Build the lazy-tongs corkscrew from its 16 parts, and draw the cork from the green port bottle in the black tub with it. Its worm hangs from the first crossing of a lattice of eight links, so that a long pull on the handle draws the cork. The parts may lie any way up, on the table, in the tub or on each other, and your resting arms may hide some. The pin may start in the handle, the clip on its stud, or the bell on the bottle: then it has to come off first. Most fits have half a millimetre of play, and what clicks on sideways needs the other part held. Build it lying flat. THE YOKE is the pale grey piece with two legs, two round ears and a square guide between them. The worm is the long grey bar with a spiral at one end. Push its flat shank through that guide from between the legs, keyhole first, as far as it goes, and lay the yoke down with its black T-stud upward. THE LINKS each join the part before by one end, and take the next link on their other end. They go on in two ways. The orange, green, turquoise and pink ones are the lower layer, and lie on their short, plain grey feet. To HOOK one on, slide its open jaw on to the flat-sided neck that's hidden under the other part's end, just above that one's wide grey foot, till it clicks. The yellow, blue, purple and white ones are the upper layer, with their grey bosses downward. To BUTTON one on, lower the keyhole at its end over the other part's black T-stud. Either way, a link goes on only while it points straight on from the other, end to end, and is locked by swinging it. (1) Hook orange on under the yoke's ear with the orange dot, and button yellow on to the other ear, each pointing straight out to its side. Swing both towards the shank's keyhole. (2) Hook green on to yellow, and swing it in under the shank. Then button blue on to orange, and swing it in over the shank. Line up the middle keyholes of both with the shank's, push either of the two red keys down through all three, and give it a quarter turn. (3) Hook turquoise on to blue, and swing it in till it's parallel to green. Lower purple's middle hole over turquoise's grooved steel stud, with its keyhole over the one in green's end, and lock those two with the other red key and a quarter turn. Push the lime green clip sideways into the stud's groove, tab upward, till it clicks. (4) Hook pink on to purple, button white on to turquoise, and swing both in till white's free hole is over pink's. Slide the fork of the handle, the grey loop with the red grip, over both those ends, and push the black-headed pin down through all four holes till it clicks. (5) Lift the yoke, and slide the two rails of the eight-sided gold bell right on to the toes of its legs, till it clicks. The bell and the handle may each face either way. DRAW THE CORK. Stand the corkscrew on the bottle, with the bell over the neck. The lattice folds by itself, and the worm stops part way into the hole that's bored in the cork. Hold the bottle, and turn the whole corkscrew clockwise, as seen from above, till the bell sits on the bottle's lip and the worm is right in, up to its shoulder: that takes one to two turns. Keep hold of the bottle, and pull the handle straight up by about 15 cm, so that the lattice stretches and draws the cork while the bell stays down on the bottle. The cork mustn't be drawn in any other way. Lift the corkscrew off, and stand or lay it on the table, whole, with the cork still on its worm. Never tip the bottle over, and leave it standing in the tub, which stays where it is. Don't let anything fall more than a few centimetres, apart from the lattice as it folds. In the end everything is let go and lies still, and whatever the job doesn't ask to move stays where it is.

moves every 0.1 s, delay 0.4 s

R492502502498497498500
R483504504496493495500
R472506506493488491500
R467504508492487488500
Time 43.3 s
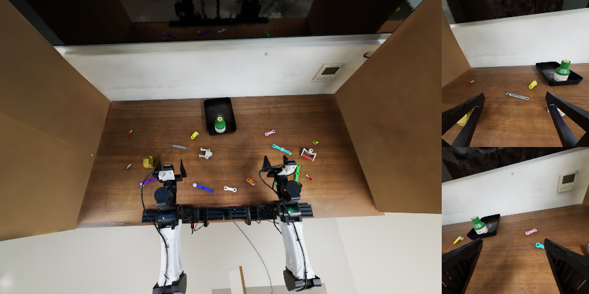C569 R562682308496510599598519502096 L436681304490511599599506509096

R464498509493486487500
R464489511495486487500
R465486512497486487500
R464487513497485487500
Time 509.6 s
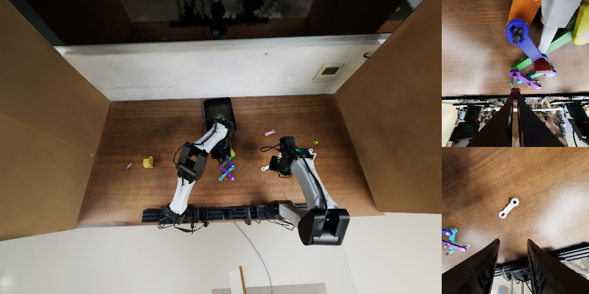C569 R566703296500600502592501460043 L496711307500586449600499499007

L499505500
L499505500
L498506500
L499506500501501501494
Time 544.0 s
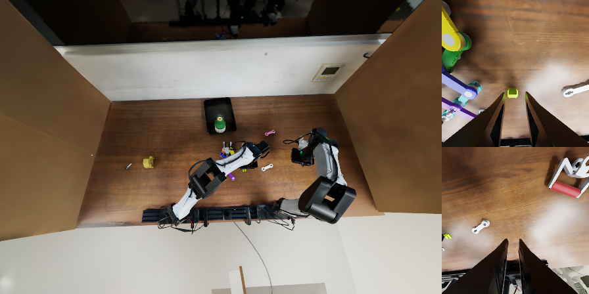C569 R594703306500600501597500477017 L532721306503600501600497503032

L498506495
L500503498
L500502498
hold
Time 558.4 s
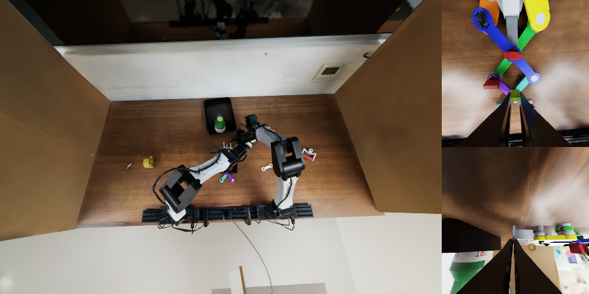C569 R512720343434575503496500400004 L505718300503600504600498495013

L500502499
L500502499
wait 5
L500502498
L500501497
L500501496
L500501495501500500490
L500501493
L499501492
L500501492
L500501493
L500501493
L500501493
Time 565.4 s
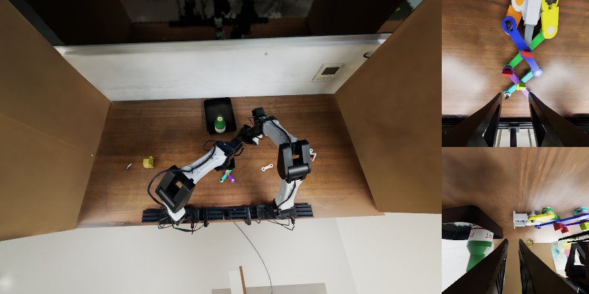C569 R521707343437577499497497400017 L501709302503600495600497510042

R541512511504491483500 L498497506489487493500
R545512513504490482500 L498497506489486493500
R547511511503489480500 L498496506488485493500
R542512510503490482500 L499496506489487493500
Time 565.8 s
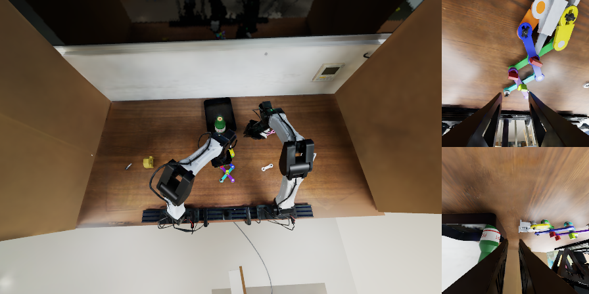C569 R532705348447585499505502400017 L498708305508598484597496526042

R546512510503490481516 L498497508488486493500
R549511509501490480516 L498496507487485492500
R544511509501491482508 L499497507489486493500
R547511509501490481500 L500502505490486493500
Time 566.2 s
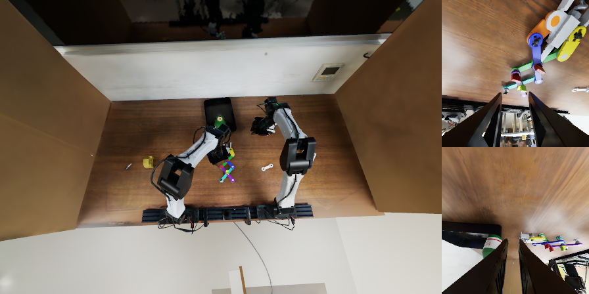C569 R543705352460591499514506401017 L495707308515596475592496540042

R548511508501490480500 L502506504490487493500
R544510507500491481500 L502507502490488493500
R542513506499492482500 L505510500493492494500
R537516504499492484500 L508511497496495495500
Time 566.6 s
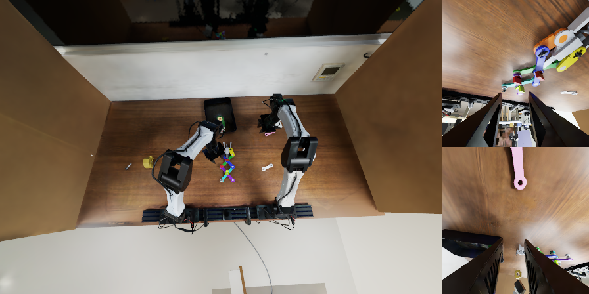C569 R555706356473596500523507403033 L493707311522592467585498553042

R534518503498493486500 L509512494497497496500
R530516501498494487500 L507514490495498497500
R524514502499496490500 L504513488494498498500
R518514501499497492500 L503510489495498498500
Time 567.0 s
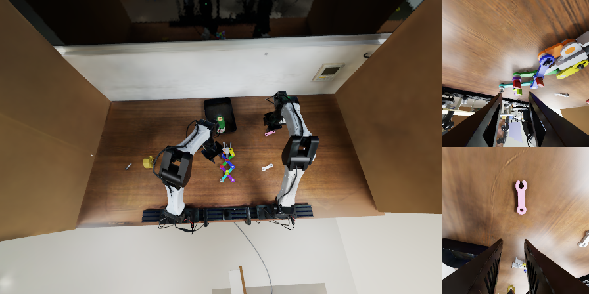C569 R565706359487599502531506405033 L492710312528589464580500561042

R514517499498499494500 L503507490496499498500
R513520497497499494500 L503505490496499498500
R512523495496500495500 L503505490496499498500
R511526492495500495500 L503505490496499498500
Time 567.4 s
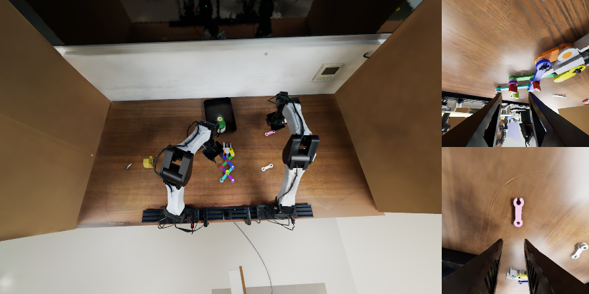C569 R570709360494600502536504407033 L493712313530588464578498562042

R511527490494500495500 L503503492497499499500
R511525489493500495500 L503501495
R511521490494500496500 L502500498
R511519491494500496500
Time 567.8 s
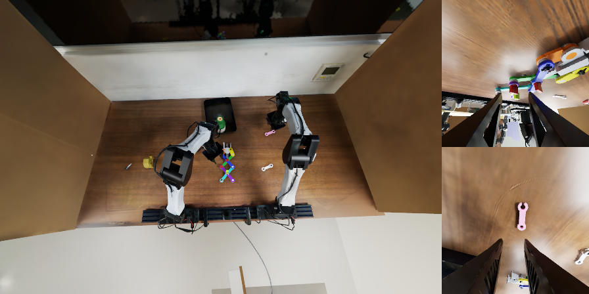C569 R571709363496600505537507407033 L493713312531588463578499563042

R510517491495500496500
R510517491495500496500
R510516491495500496500
R509514492496500496500
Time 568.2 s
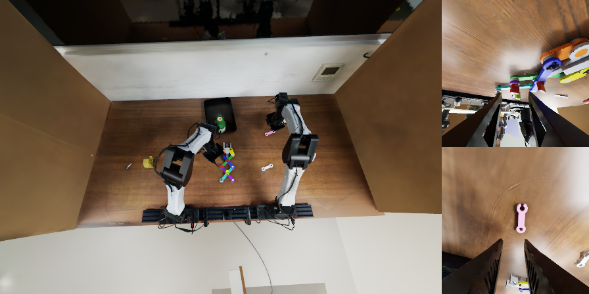C569 R571712362496600504537506407033 L494714310532587462578500563042

R506509495497500497500
R503504497
hold
hold
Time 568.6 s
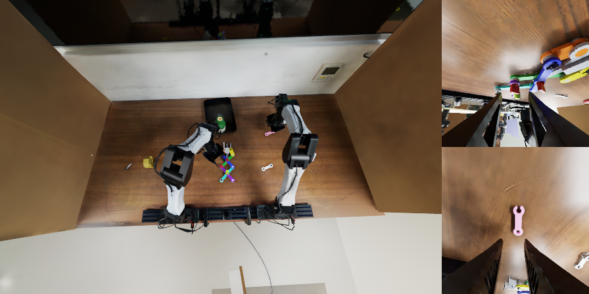C569 R573714361498600502537503407033 L494714310532587462578500563042

hold
hold
R500506500
R501512501
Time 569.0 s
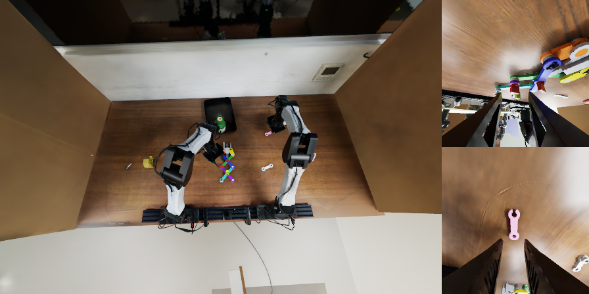C569 R574716360500600500537500407033 L494714310532587462578500563042

R501516502500500499500
R501517501
R501515500
R501512500
R500508500
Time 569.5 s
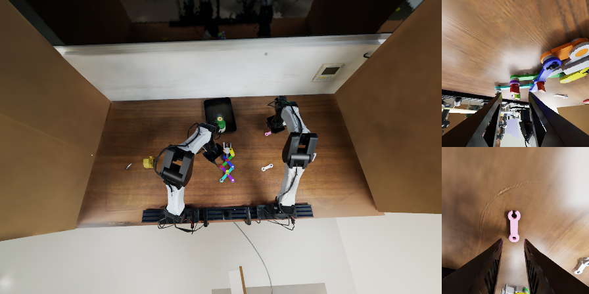C569 R574718360500600500537500407033 L494714310532587462578500563042

R500507500
R500508501
R500509501
R500509500
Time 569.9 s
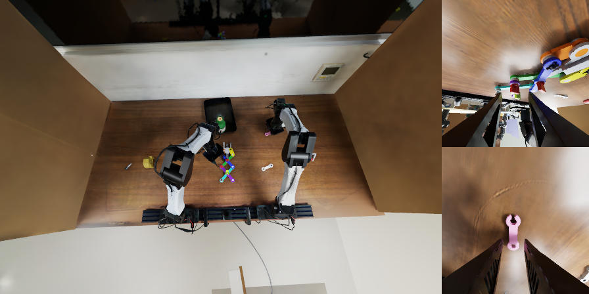C569 R575722360501600500537500407033 L494714310532587462578500563042

R500508500
R500505500
R500503501
hold
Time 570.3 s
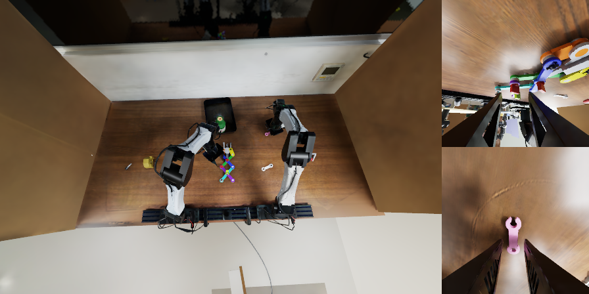C569 R575724360501600500537500407033 L494714310532587462578500563042

hold
R500501501501500500467
R500501501501500500467
R500501500500500500488
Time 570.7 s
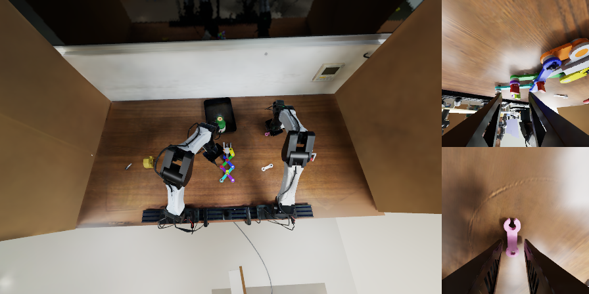C569 R575726360501600500537499407033 L494714310532587462578500563042

R500501500500500500488
R500501500500500500488
hold
R500493500
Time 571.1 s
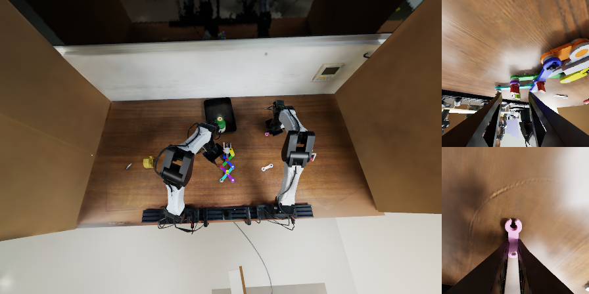C569 R575726360501600500538500407014 L494714310532587462578500563042

R500485500
R500470500
R500456502
R500446510505500500490
R501443514508500500490
R494454504508495500490
R488465494508489500490
R482472479506482500490
R477477472506477500490
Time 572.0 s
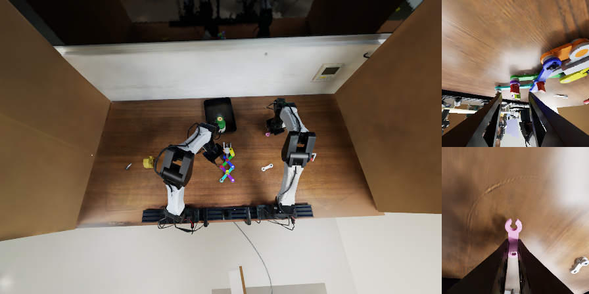C569 R574720358501600494538494407014 L494714310532587462578500563042

R480479480505481500490
R479480479505480500490
R479482477505479501490
R482482480504483500490
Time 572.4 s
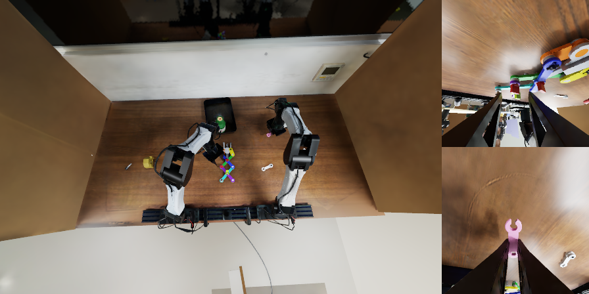C569 R573715353501600496546496411014 L494714310532587462578500563042

R480481481505481501490
R478483477506478501490
R482483481505482501490
R480483480505480501490
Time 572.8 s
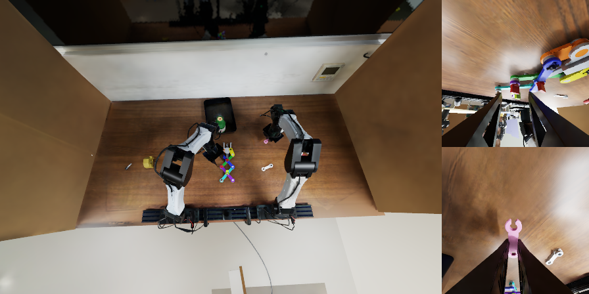C569 R567715343501600495562496422014 L494714310532587462578500563042

R479485477506479501490
R482486480504483501490
R480485480505481501490
R479487477505479501490
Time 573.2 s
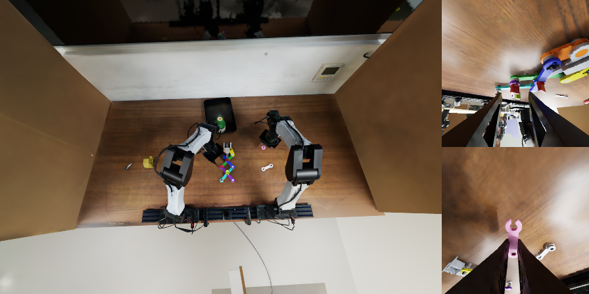C569 R562715335501600496576496435014 L494714310532587462578500563042

R482487480504483501490
R480487480505481502490
R479489477505479502490
R482488480504483502490
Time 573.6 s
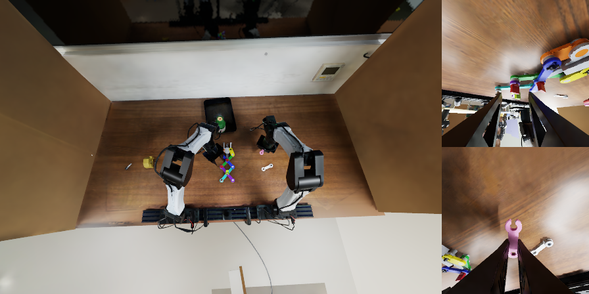C569 R557715326501600496586497450014 L494714310532587462578500563042

R480488480504481502490
R478490476505479502490
R481490480504483502490
R481490479504482502490
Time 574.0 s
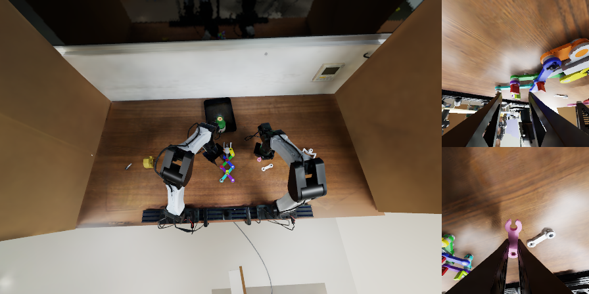C569 R552716317501600496594497467014 L494714310532587462578500563042

R479491475504480502490
R481491479504483502490
R480491479504482503490
R479492476504481503490
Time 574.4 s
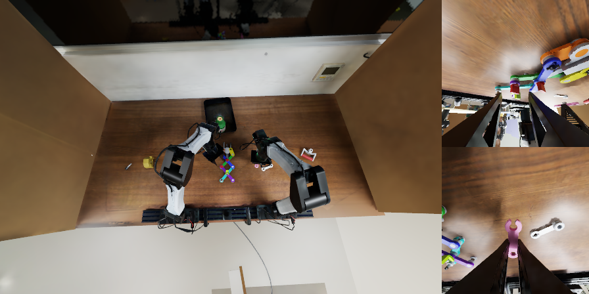C569 R547716309502600497599498485014 L494714310532587462578500563042

R482492480503484503490
R481492479503483503490
R478493474503481503490
R481493478503484503490
